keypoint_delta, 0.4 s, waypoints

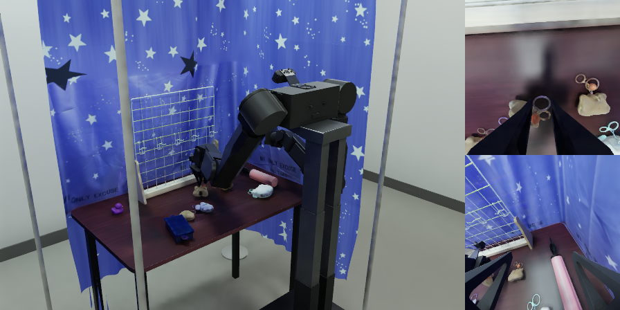R 143 653 1994, -60 35 72, 80 30 52, 99. L -143 822 1869, -6 99 13, 79 -3 61, 30. Camera 881, 0 34 94, 100 0 0

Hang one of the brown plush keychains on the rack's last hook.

R501502499 L525426466464476557466477569
